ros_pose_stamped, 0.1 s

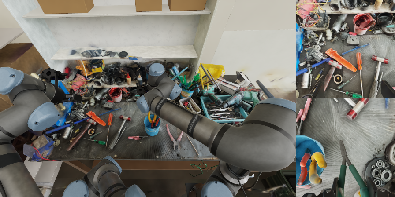R 526 -18 219, 14 13 -98, 91 38 17, 47. L 370 370 421, 47 1 -88, 2 -100 0, 87. Camera -42 -29 923, 65 2 -76, 1 -100 -2
right_pose: {position: {x: 0.5265, y: -0.0178, z: 0.2191}, orientation: {x: 0.548, y: 0.831, z: 0.091, w: 0.022}}
right_gripper: {position: 0.0471}
left_pose: {position: {x: 0.3705, y: 0.3697, z: 0.4210}, orientation: {x: -0.970, y: -0.009, z: -0.245, w: 0.003}}
left_gripper: {position: 0.0870}

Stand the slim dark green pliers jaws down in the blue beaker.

right_pose: {position: {x: 0.4509, y: -0.0040, z: 0.2604}, orientation: {x: 0.471, y: 0.858, z: 0.000, w: 0.206}}
right_gripper: {position: 0.0067}
left_gripper: {position: 0.0876}
